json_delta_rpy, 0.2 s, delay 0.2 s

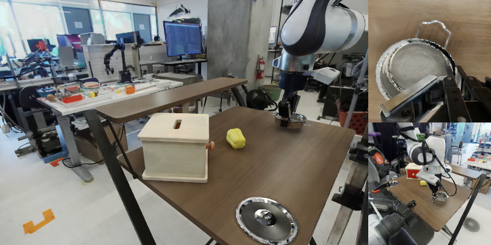R 554 -83 34, 1 1 -100, -8 100 1, 10. Camera 342 559 287, 69 -62 -37, -68 -73 -4

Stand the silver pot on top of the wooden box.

{"arm": {"position": {"x": 10.0, "y": 32.4, "z": 25.5}, "rotation": {"roll": -0.2, "pitch": 0.1, "yaw": 0.1}, "grip": 0.00}}
